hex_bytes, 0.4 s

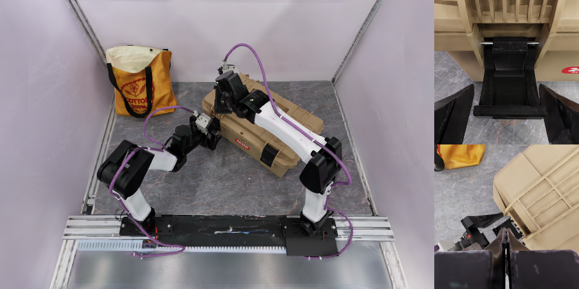R -21 700 554, -37 60 70, 93 29 24, 0. L -44 853 541, 63 23 74, 76 0 -65, 79. Camera 954, -2 87 49, 100 3 0

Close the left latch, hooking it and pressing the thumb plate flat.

7F17FF8017FF7EC800FFF8038038848047FD7F6083
